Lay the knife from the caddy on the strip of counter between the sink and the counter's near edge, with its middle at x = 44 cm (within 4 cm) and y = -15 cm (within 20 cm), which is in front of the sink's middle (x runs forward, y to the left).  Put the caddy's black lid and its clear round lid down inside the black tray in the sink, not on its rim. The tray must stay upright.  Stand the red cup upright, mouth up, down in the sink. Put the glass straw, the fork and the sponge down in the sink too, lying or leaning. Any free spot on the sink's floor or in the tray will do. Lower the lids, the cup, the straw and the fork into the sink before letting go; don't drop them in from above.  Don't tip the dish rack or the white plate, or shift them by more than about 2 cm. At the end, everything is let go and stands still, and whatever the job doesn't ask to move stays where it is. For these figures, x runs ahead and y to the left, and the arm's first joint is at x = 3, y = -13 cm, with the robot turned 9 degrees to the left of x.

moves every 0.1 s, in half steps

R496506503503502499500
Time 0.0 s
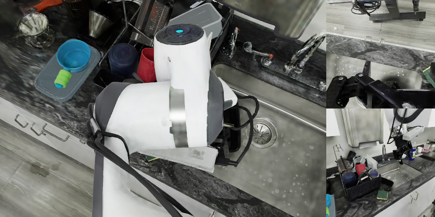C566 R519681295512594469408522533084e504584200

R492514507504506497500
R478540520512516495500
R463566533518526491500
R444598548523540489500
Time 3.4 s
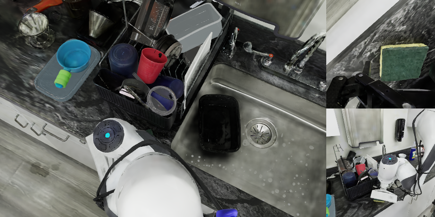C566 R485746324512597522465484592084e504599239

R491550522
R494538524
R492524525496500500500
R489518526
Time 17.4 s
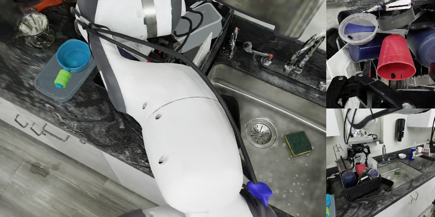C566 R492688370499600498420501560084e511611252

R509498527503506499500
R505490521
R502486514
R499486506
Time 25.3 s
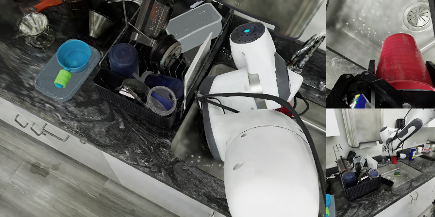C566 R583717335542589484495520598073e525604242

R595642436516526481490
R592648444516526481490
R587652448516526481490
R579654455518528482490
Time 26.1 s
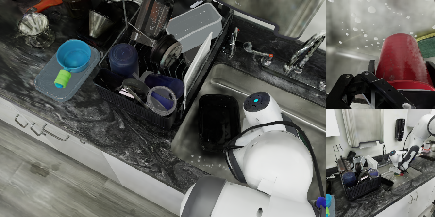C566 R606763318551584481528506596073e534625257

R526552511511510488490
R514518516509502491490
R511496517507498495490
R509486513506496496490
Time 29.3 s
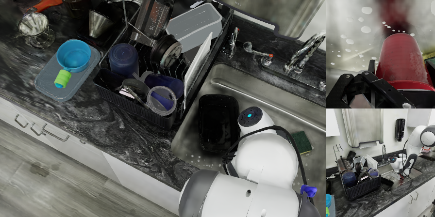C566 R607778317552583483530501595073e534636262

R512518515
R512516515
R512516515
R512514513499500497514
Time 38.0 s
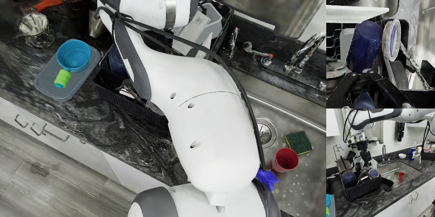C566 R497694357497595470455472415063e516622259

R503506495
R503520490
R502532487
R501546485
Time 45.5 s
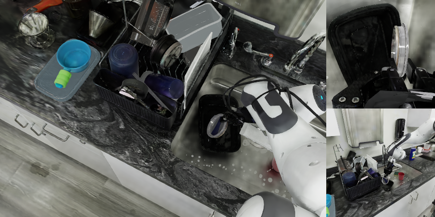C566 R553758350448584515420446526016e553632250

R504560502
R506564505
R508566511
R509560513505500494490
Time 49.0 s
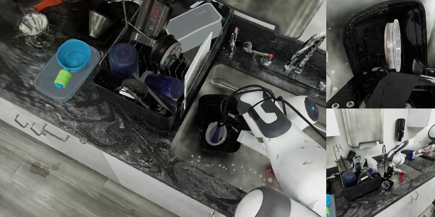C566 R556772351450585517419447526041e555641252

R521404477496522507500
R499368462490542515500
R477340448485558521500
R441326439478568525488
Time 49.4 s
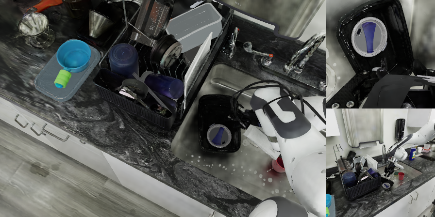C566 R558756350447581525430442541039e555630246

R416322432473574527488
R391332431468574524491
R379342429465574525500
R368354433461574523500
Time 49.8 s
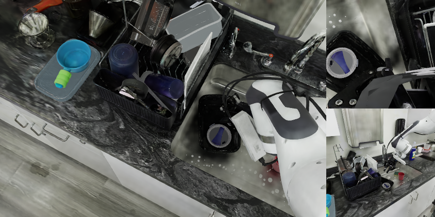C566 R543731346444576533458440568028e545609236

R366362436461572523500
R362370445461572523500
R360374453460572525500
R356378465460572525500
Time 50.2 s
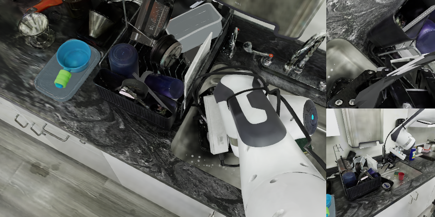C566 R521712341444575536491451587029e529595226

R354382473460570525500
R354388486460570526500
R355394498461570527500
R370408508466566527500
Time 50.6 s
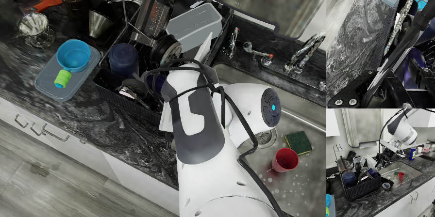C566 R498696341446575538524470592029e514588217

R385422513469560525500
R422446512477546519500
R450464510484536514500
R478480507490524511500
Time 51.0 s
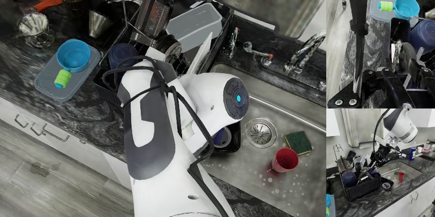C566 R485689343447575540543483589029e508586213

R493488505494518508500
R500490504497512505500
R500490504500510504500
R500490504500510504500
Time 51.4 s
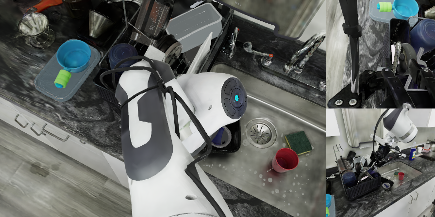C566 R485689343448575540545485588029e508586213

R498490504500510504500
R498490504498508504500
R497492501
R496494498
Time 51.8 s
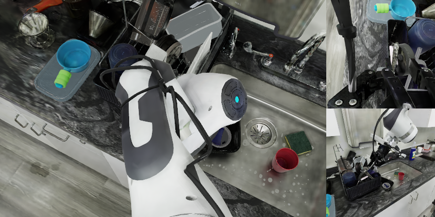C566 R485688343448574541549486586029e508586213

R498494499
hold
hold
hold
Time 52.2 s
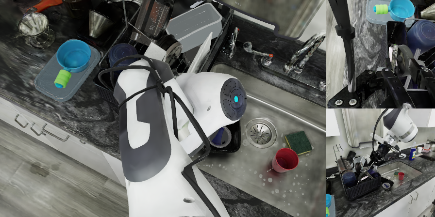C566 R485687344448574542549486586029e507586212

R501504498
R499504497
R499504497
hold
hold
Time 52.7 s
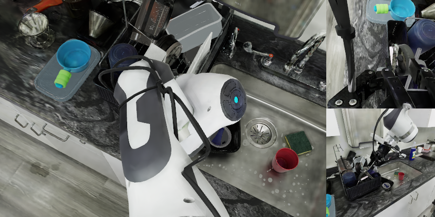C566 R484687343448575542549486586029e507586212

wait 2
R499502502
R496504503
R489514508
R484524514
R477534522
R473544527503500499500
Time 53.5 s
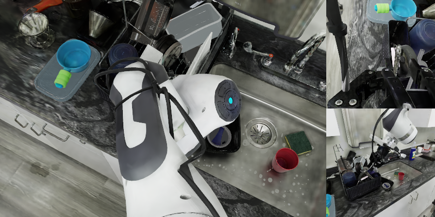C566 R483690344449575542549486586029e508586213

R471544530
R473540531
R477530531
R482522531
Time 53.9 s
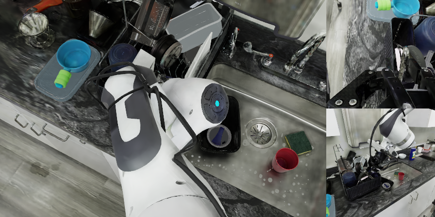C566 R480695345450576542550486586029e509588218

R485512530
R488508528
R489504526
R493502523
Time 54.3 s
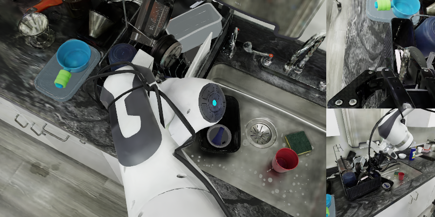C566 R479697346450576542550486586029e510588219

R494500521504496502472
R494500521504496502472
R492500521504496502475
R494502517503498504485
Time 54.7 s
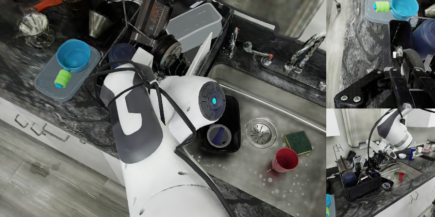C566 R478696347449575542549485586010e511589220

R495504511501498503490
R499502506501500503491
R501500503500500500491
hold
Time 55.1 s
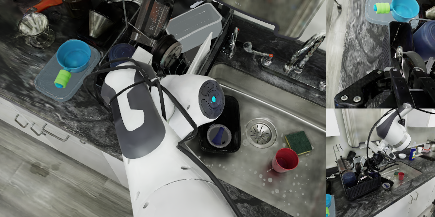C566 R478697348448575542549485586010e512589222

hold
hold
R504498502
hold
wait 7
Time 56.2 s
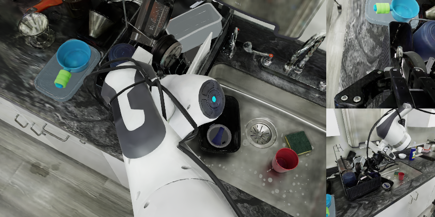C566 R478697348448575542549485586010e512589222

hold
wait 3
R500496500
R500494500
R497480501
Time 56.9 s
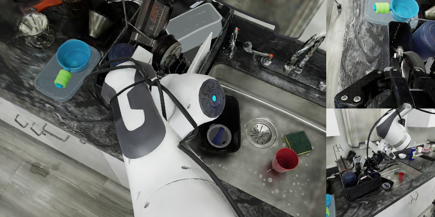C566 R478697349448575542548485586010e512589222

R495468502
R488442505
R482418504
R476388503
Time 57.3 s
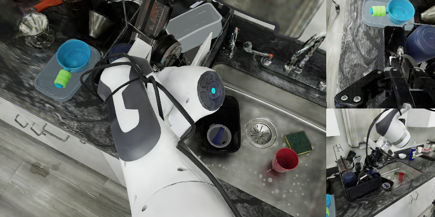C566 R478691351449575543549484585010e511589220

R470368501
R478358486493496501491
R486360470485492499491
R518384442467488494491
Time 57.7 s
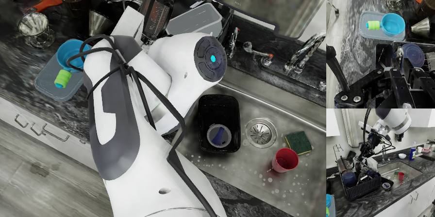C566 R476670354450576542548484586010e507587214

R547406421454486490491
R581456398442484486491
R600496383437484483491
R607542375438486484491
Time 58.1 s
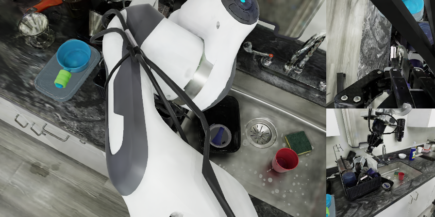C566 R489662341456588518541502591010e508586211

R602572375439488487491
R593594379443488489491
R588604381445488490491
R581612386447490489491
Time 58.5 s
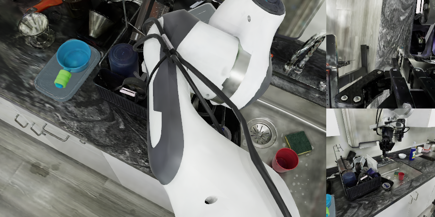C566 R508676326465593493538521590010e513587215

R578616387449490490491
R573622387450492488491
R570626385452492489491
R564632389454492488491
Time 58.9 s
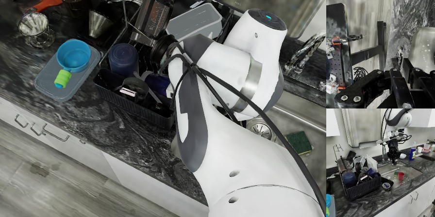C566 R522695313473592472537537585010e520590222

R560634391454492488491
R555638396454492488491
R552644403455492486491
R542648414457492487491
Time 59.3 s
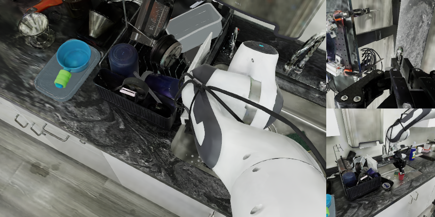C566 R534716300482586453538550578010e527597230

R534652425460492486491
R520644443468494488491
R512634459473494491491
R502606474480496494491
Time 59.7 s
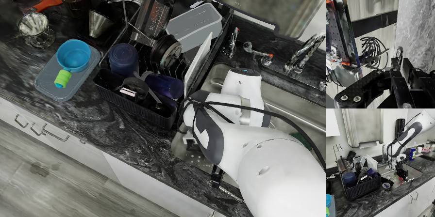C566 R540738292489580441539558571010e533606241

R497582483487498495491
R494554490490498497491
R494534490494498499491
R494516490494498499491
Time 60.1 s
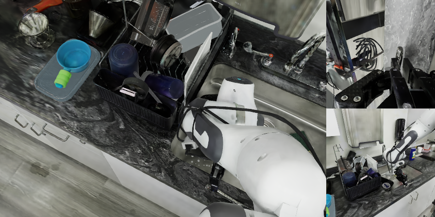C566 R540748292490578439539560570010e536613247

R492506489
R491500487494498499491
R489496486
R490496484494498499514
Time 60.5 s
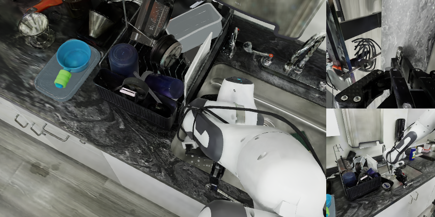C566 R540749292490578439540560570010e536614247

R490496484494498499513
R490496484494498499513
R490494484
R492494485
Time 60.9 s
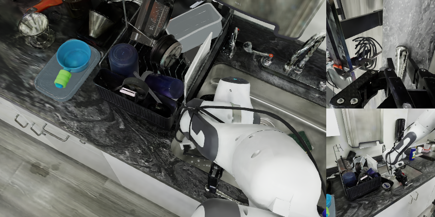C566 R540749292492577437539560569023e534614248

R496494487
R498494490
R498496495
R496496498
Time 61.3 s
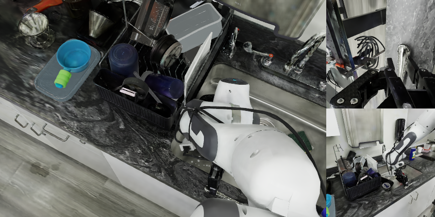C566 R540749290492576436539561568023e534614248

R496496498
R496496498
R498496499
R498496499
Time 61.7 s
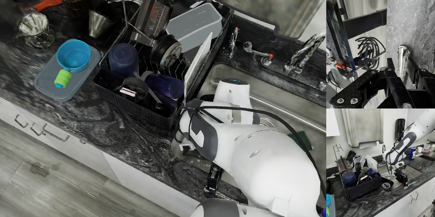C566 R539749290491576436540562568023e534614248

R500496500
hold
hold
hold
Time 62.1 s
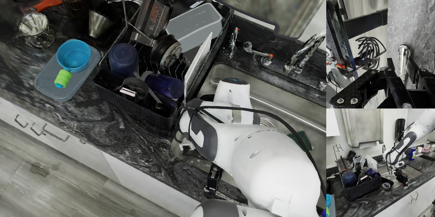C566 R539748290491577436540561568023e534613248

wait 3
R501500503
R502498505
R506488514504498502500
R511480523505498503500
R513460540515488505500
R512442556525478508500
R501418572539460511500
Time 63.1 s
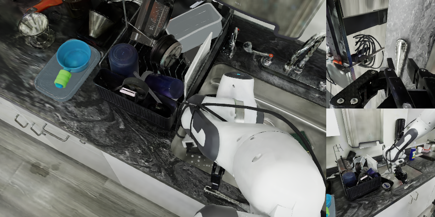C566 R541743295492580441533558575023e533609245

R491400583552446513500
R471382584556432513540
R454372577557424511540
R433366574551420510540
